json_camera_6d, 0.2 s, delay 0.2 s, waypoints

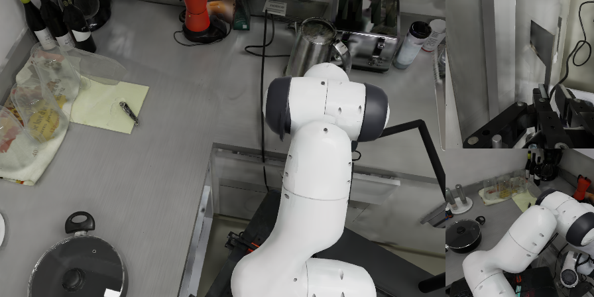R 292 115 1328, 1 11 99, -16 98 -11, 15. Camera 1142, 0 -49 -87
{"arm": {"position": [0.292, 0.115, 1.328], "rotation": [0.987, 0.156, -0.027, -0.158, 0.981, -0.110], "gripper": 0.015}}

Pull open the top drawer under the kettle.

{"arm": {"position": [0.290, 0.153, 1.309], "rotation": [0.984, 0.177, -0.020, -0.177, 0.956, -0.236], "gripper": 0.015}}
